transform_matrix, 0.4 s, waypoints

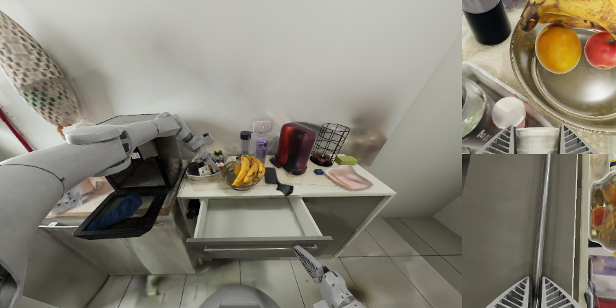R 313 -240 -34, 91 33 -26, 25 8 97, 9. L 707 126 117, 18 -50 -85, -95 -30 -3, 43. Base. Camera 56 26 605, 85 1 -53, 0 -100 -2
right matrix: -0.338 0.247 0.908 0.313 0.941 0.082 0.328 -0.240 0.006 0.966 -0.260 -0.034; gripper: 0.009
left matrix: 0.236 -0.955 0.180 0.707 -0.816 -0.295 -0.497 0.126 0.527 -0.029 -0.849 0.117; gripper: 0.043
base: 0.000 0.000 0.000

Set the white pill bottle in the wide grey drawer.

right gripper: 0.000
left matrix: 0.238 -0.955 0.175 0.699 -0.819 -0.294 -0.493 0.121 0.522 -0.026 -0.852 0.185; gripper: 0.034
